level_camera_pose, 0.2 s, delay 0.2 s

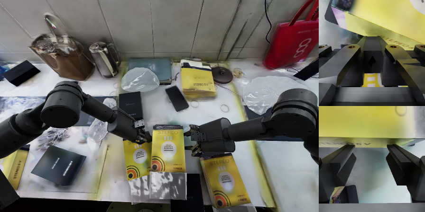R 103 531 124, -41 90 11, 3 -11 99, 43. L -62 534 137, 49 87 -11, 24 -25 -94, 0. Camera 635, -2 87 49, 100 3 0
R526633281459590511503489599043 L485633284549587489524475406000

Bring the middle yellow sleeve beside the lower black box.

R532633282448585511505490599045 L491633285549587489523475406000
